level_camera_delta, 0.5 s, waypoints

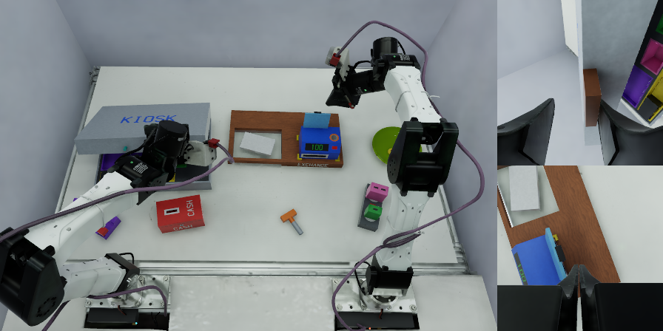R 229 800 659, -73 62 30, 38 0 93, 0. L -225 750 505, -6 56 83, 0 83 -56, 45. Camera 976, 0 87 49, 100 0 0

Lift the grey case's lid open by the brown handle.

R500499500501500500500 L505420583507501496498
